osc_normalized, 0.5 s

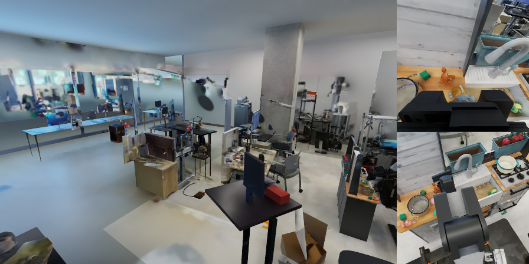R 541 -73 270, 81 -9 -57, -1 -99 14, 23. Camera 1027 2990 1475, 56 -79 -25, -81 -58 0

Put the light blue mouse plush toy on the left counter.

[-0.049, 0.357, 0.133, 0.003, -0.076, -0.054, 0.51]
